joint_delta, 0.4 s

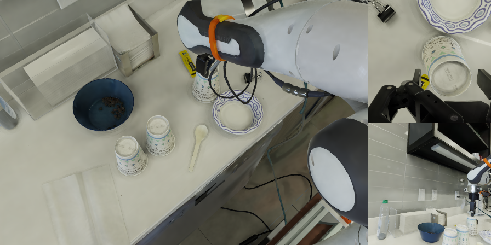R joints -16 6 -3 -119 1 125 -35, 537 -179 139, -1 1 -100, -28 96 1, 78. Camera 165 233 882, 34 -29 -89, -64 -77 0

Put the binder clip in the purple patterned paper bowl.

R460504482504443501260499
